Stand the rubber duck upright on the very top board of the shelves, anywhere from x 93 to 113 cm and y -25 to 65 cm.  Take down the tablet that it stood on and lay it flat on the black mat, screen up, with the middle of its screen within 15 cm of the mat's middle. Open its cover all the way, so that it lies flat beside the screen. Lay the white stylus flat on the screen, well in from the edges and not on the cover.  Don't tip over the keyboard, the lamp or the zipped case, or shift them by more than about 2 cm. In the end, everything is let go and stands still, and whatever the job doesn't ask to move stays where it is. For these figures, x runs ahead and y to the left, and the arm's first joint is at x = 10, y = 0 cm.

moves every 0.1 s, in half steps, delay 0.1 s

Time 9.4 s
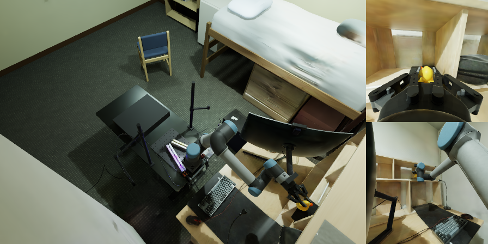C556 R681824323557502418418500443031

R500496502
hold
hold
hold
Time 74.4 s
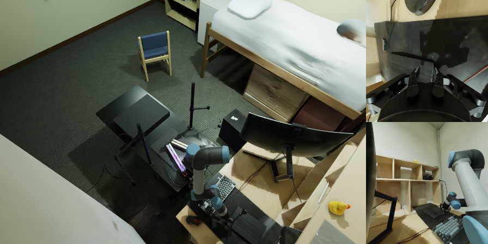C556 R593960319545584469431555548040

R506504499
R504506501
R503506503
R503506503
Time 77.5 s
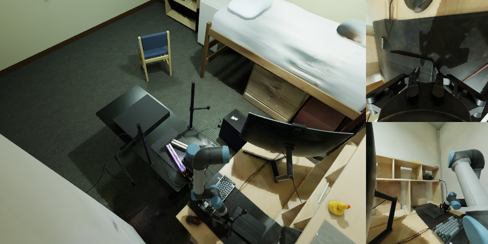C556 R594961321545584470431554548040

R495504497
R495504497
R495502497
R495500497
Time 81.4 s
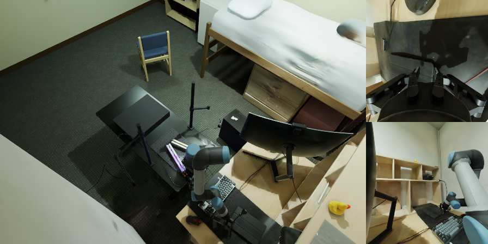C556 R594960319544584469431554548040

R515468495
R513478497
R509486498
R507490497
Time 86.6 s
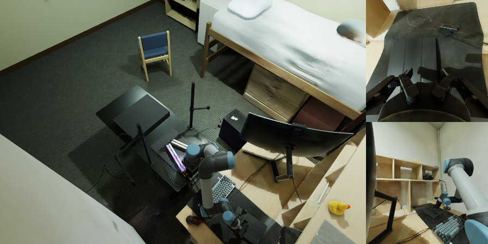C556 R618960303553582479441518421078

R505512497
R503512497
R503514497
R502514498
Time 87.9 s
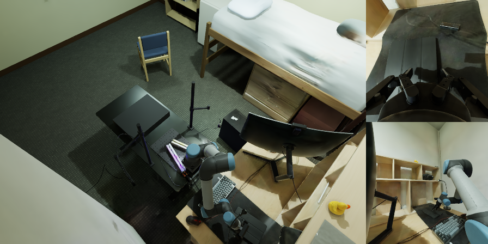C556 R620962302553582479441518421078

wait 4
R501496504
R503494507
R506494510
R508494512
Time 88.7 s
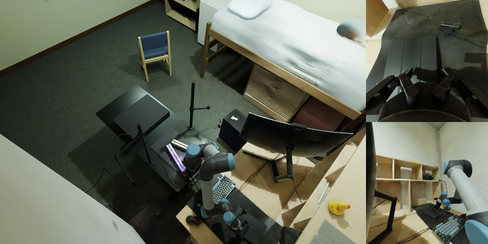C556 R620963302553582479441518421078

R509494514
R511496515
R511488517
R511480517
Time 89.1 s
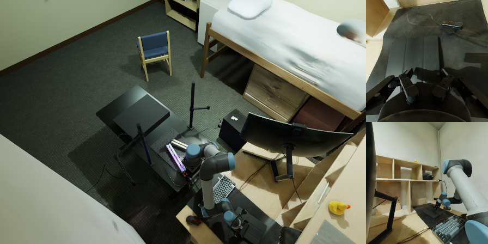C556 R621963304553582479441518421078

R509470516
R507464514
R507462514
R505460513
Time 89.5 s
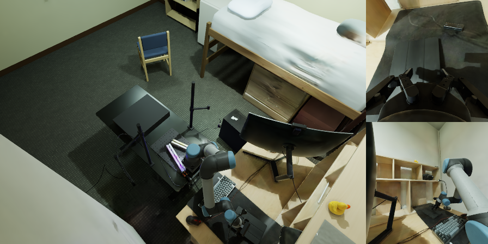C556 R622960305553582479441518421078

R504468509
R503476507
R503484507
R501488504
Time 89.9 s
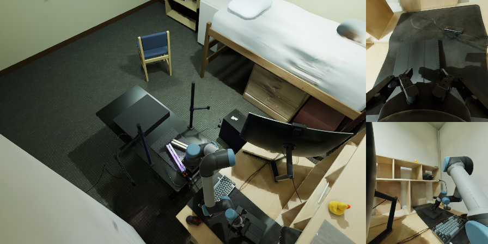C556 R622957306553582479441518421078

R501492504
R501494504
R501498504
hold
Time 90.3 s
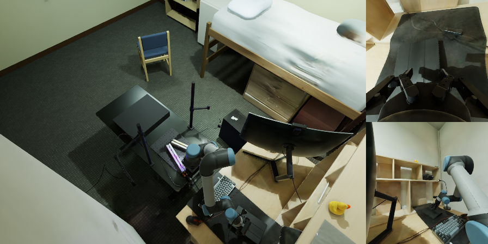C556 R622955306553582479441518421078

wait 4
R496494499
R490486498
R482478500504504499500
R473472502507510497500
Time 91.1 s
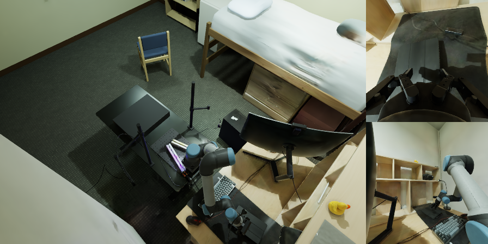C556 R622955307553582480441518421078

R471474502507512497500
R466478507512524492495
R463486510517536489495
R460490516521546488491
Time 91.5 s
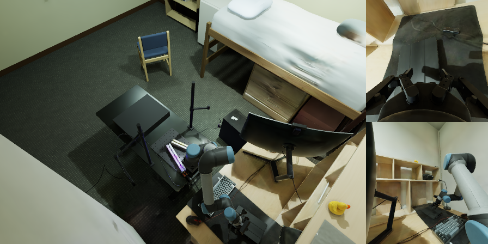C556 R620952308553582480438522425078

R457492517524554485491
R455494519524558485492
R455494521526560485492
R455494521526560483492
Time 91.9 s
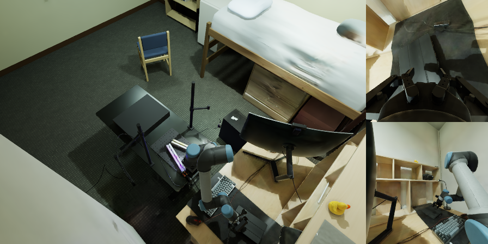C556 R616952311554581477426533442069

R455494521526560483493
R453494520526560483492
R453496520526560485493
R453496520528560486492
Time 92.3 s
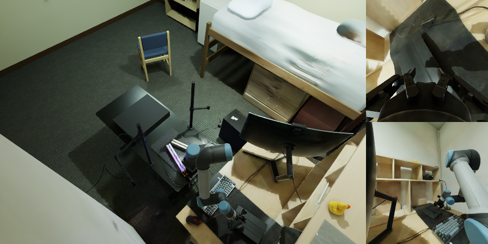C556 R612952314553581474418543463062

R453496520528562486492
R453496520528562486492
R453496520526562483492
R453496520526560483492
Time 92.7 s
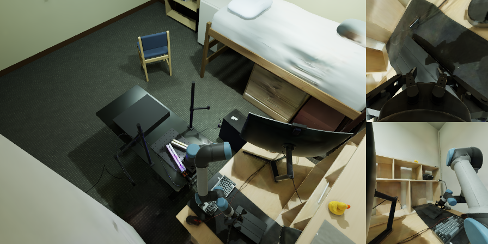C556 R606952318551581471415552493054

R455496519526560485493
R463496512519546488500
R465496511519544490493
R467496511517540489500
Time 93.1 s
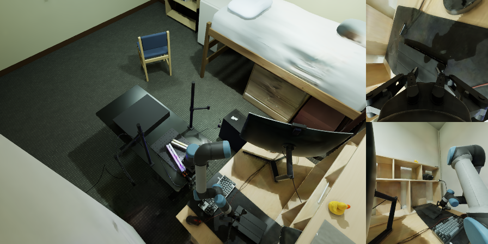C556 R602951321549581468420556519047

R467496509516538491500
R467496509516538491492
R469496510514536491495
R470498508514534493500
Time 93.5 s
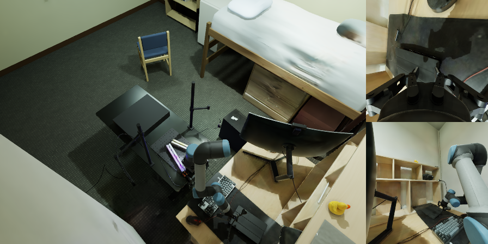C556 R599951323547581466426558535044

R474498507512530492500
R479502504507522495500
R482506500505516497500
R486510497502512498500
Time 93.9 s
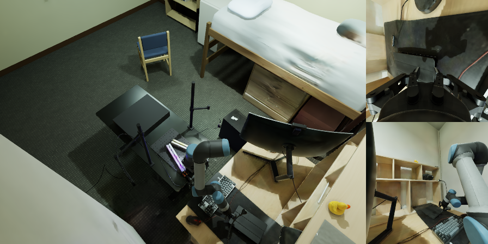C556 R597952325546582466432558546039

R487512495500508498500
R489512495500506498500
R489512495
R491512496
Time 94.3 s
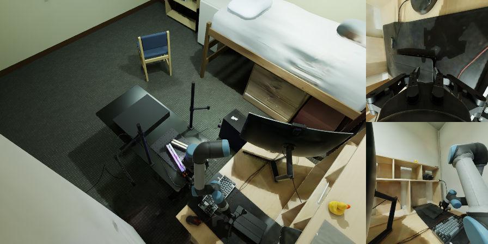C556 R596953325546582465435558549039

R491512496
R491512494500504500500
R493508494
R493508494
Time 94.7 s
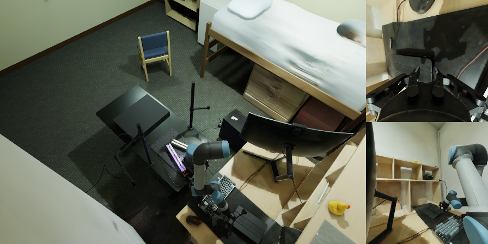C556 R596954325546581465436558550039

R493508494
R493508494
R493510494
R493510494
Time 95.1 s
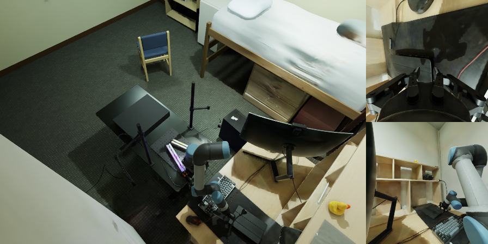C556 R595955325546581464436558551039

R493510494
R493510494
R493510496
R493510496498502500500
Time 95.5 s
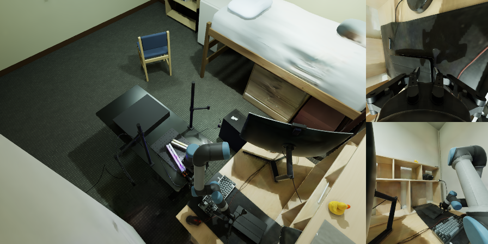C556 R595956325546581464436558551039

R493508496
R493506494
R493504494
R493502494
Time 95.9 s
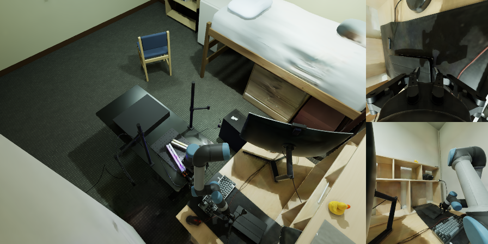C556 R595957325546581464437559550039

R493502494
R495500497
R497500497
hold
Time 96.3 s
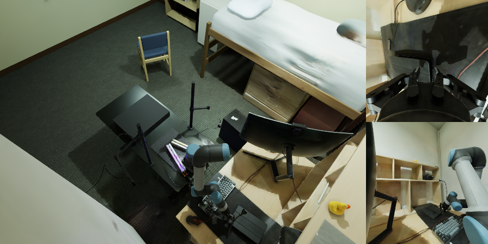C556 R595957325546581463437559551039

hold
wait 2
R502510500493500492494
R502518498487498485494
R512518492486498481493
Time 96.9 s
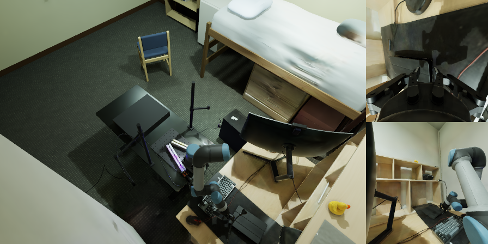C556 R594957324546580463437560550039

R522514484486498481490
R521508486489500485500
R521494496489492495500
R521484507485484505500
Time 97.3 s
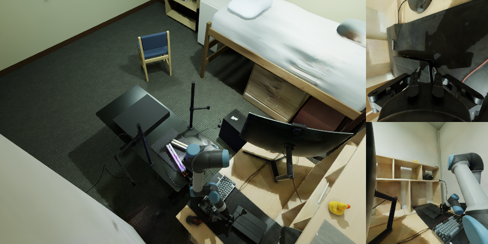C556 R596959323552575458442567546031

R519476514484478509500
R522472521481474512500
R523468526481472514500
R524466530480472516500
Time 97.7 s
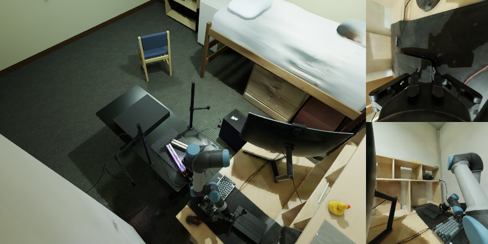C556 R598957324553573458437568538029

R523466527481474514500
R524466530482476515500
R526466532483476513500
R528466533483476513500
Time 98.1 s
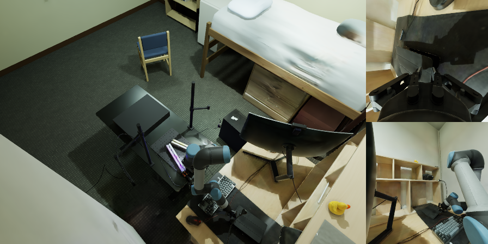C556 R600954327553574458429566526029

R527466535483476513500
R526468532485478511500
R527472535483478511500
R529474537483476513500
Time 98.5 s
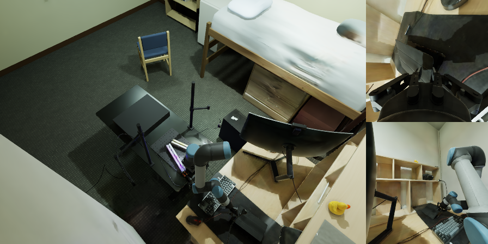C556 R603950331553574458424563515029

R528474539481474514500
R527476537481474514500
R529476537481472514500
R529478537481472514500
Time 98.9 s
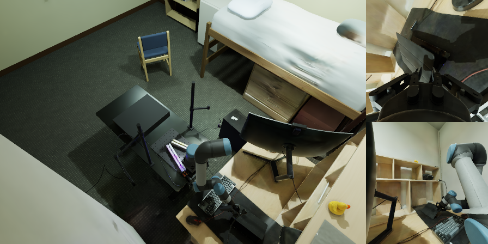C556 R606948335553574458420559503029

R530478539478470516500
R527482535481474514500
R527482537478472516500
R529482537478470518500
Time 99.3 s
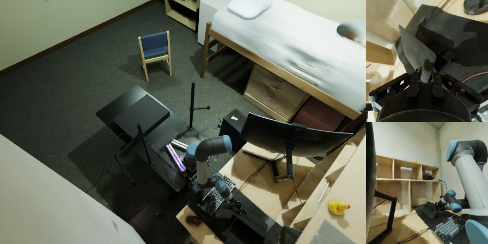C556 R608946339553574458416554489029

R527484537478468518500
R528486539475464519500
R530488541473460521500
R525490536475466519500
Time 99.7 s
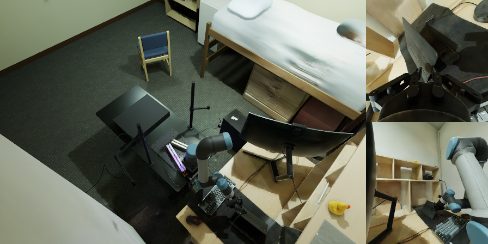C556 R611944343553574458415546473029

R527490537473464521500
R526490539471462520500
R523492534476466517500
R523494534473462521500
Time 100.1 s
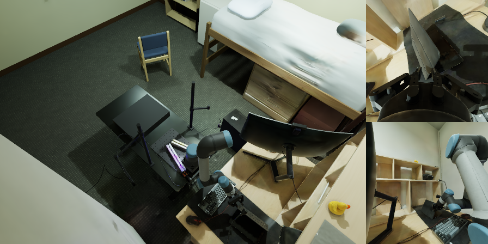C556 R614943347553574458416536459029

R523494536471458522500
R523496536466454525500
R523498536463452527500
R523500536463450529500
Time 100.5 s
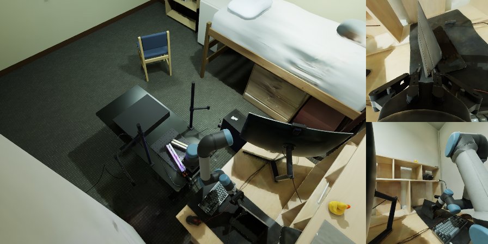C556 R616943351553574458423521440029

R521502535463448529500
R521504533463448529500
R521504533463448531500
R522506529463448531500
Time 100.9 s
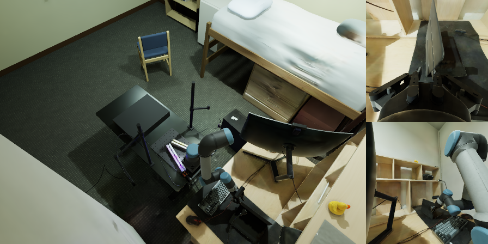C556 R619943355553573458436502423029

R521506527463448531500
R521508525463448531500
R522508523463448529500
R522508521463446529500
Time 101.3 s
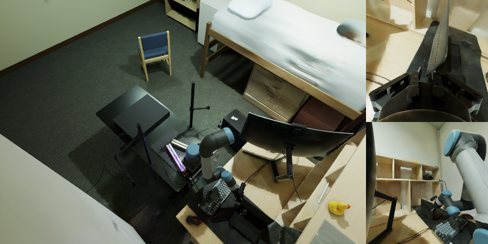C556 R621944358553574457455482413029

R522508521463446529500
R528510522463446529500
R531512525463448531500
R535514526461448530500
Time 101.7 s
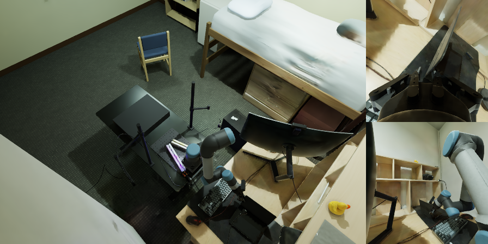C556 R623945360553574458478464409029

R537516527461448530500
R537520529463452527500
R535522528466454525500
R531522527471460522500
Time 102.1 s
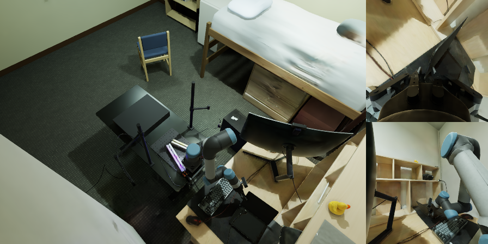C556 R627947363553573457502449414029

R529524527475464521500
R527524526478466518500
R527524524478470518500
R524522522481474514500
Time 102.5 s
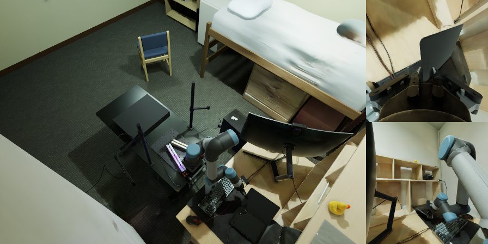C556 R630950366553574458520441422029

R522522519483476513500
R520522519483478511500
R517522516485480511500
R515520516486482509500
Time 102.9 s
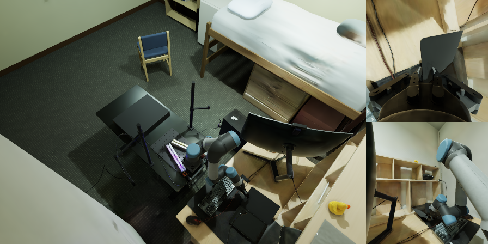C556 R633953368553574458531437429029

R515518514488484510500
R513516513490484508500
R512514511490486506500
R512514511490488506500
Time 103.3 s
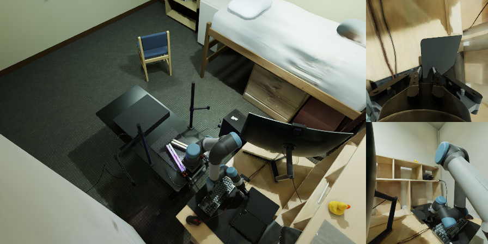C556 R634955370553574457538435434029

R510512508493488505500
R510512508493490505500
R508510508493490505500
R508510508493492505500
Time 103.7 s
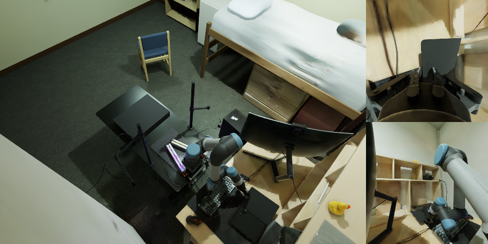C556 R635957371553574458543434439029

R507508506495492503500
R507506506495494503500
R507506506495494503500
R507506506495494503500
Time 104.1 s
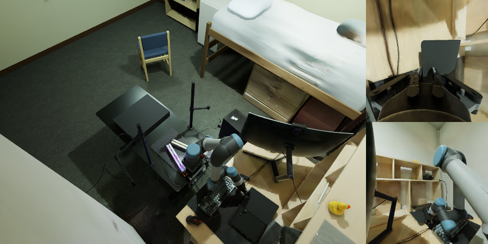C556 R635959371553574457545433441029

R507506506495494503500
R507506506496494501500
R507506506496494501500
R507506506496494501500
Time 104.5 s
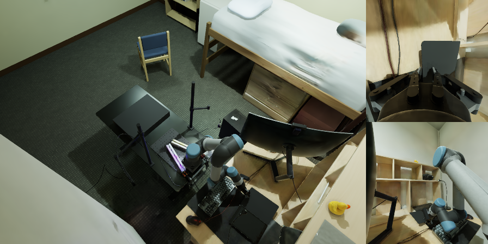C556 R636960372553574457548433443029

R507506506495494503500
R507504506495494503500
R507504506495494503500
R507504506498494502500
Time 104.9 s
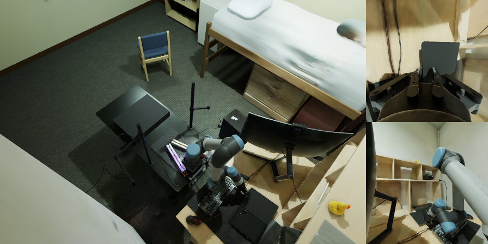C556 R636960372553573457550433445029

R505502503
R505502503
R505500503
R503500503
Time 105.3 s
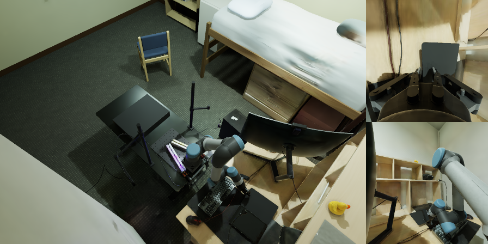C556 R636961372553574458551433446029

R504498501
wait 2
R499498504
R495500505
R490498510
R485498513
R481498514
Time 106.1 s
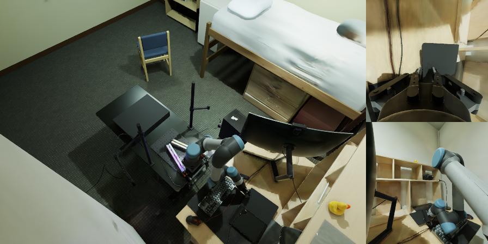C556 R637961373554573458551432447029

R479488514
R479478514
R479472512
R484466509
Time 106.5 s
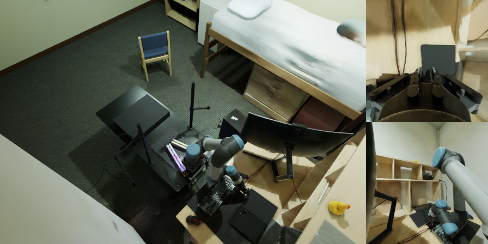C556 R635960375554573458551432447029

R484462507
R489468504
R491478502
R494486501
